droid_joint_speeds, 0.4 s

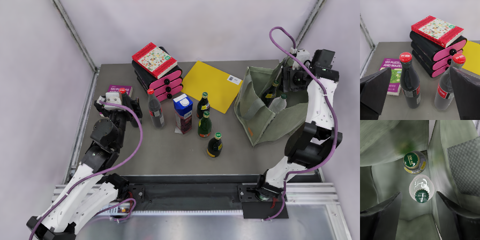R joints -23 96 95 -51 -20 -25, 407 -423 223, 66 11 -74, 16 -99 0, 52. L joints -30 36 39 1 -30 3, 280 244 327, 100 0 6, 0 -100 0, 85. Camera -172 13 959, 49 3 -87, 0 -100 -4

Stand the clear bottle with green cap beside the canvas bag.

[0.01, 0.00, 0.01, 0.00, 0.02, 0.00, 0.40, 0.00, 0.00, 0.00, 0.00, 0.00, 0.00, 0.00]
